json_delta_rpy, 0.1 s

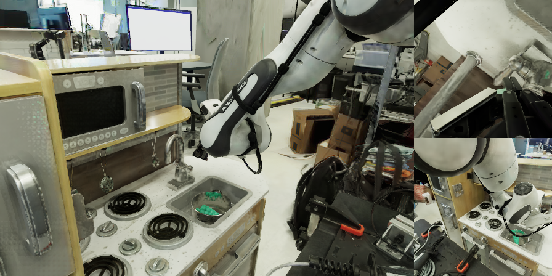R 796 -233 109, 64 -13 -76, -42 76 -49, 0. Camera 233 397 496, 59 -72 -36, -76 -65 4

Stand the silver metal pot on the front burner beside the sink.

{"arm": {"position": {"x": 0.1, "y": -0.5, "z": -0.5}}}
